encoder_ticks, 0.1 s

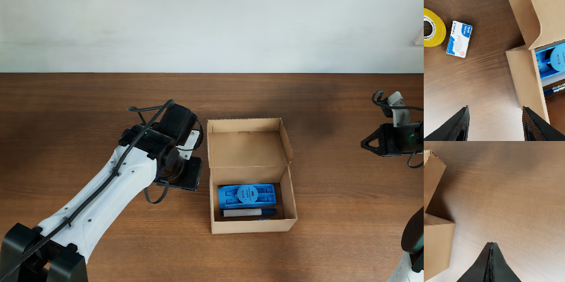R joints -27 123 109 -71 -35 -33, 431 -361 144, 32 48 -82, 20 -88 -43, 1. L joints -26 103 83 -55 7 -13, 347 61 132, 17 -23 -96, -24 -95 18, 45. Camera 35 17 868, 49 -2 -87, -1 -100 2
1738,3449,3287,1237,1655,1676,1,1757,3220,2997,1418,2131,1902,45

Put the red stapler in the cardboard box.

1738,3449,3287,1237,1655,1676,1,1813,3222,2959,1455,2008,1651,49
